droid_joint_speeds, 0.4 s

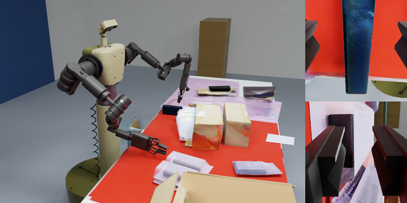R joints -34 84 -41 -92 -20 101 41, 504 -264 60, 97 2 -22, 22 -4 97, 21. L joints -136 -65 132 -96 -58 120 -54, 410 406 125, -18 -2 -98, 9 -100 0, 58. Camera 949 -1675 896, -32 88 -34, 94 34 0

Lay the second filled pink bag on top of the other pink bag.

[0.04, -0.05, 0.02, 0.32, 0.00, -0.35, 0.13, 0.70, 0.00, 0.00, 0.00, 0.00, 0.00, 0.00, 0.00, 0.23]
